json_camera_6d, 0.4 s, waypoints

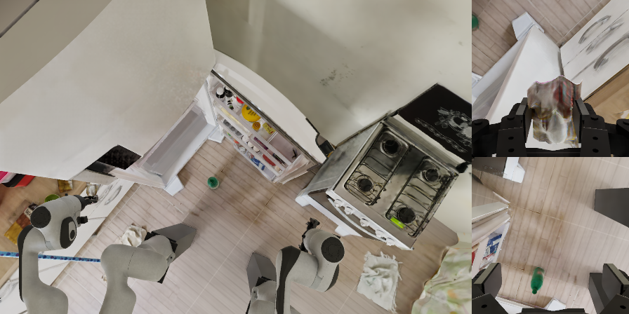R 281 319 1121, 0 15 99, -36 92 -14, 85. L -659 187 1244, -2 -5 100, -99 14 -1, 35. Camera 1475, 0 -18 -98
{"right": {"position": [0.281, 0.319, 1.121], "rotation": [0.934, 0.353, -0.054, -0.357, 0.923, -0.142], "gripper": 0.085}, "left": {"position": [-0.659, 0.187, 1.244], "rotation": [0.135, 0.990, 0.050, -0.991, 0.136, -0.014], "gripper": 0.035}}

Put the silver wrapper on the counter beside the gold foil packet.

{"right": {"position": [0.281, 0.319, 1.121], "rotation": [0.934, 0.353, -0.054, -0.357, 0.923, -0.142], "gripper": 0.085}, "left": {"position": [-0.777, 0.103, 1.345], "rotation": [0.206, 0.953, 0.222, -0.975, 0.218, -0.033], "gripper": 0.000}}
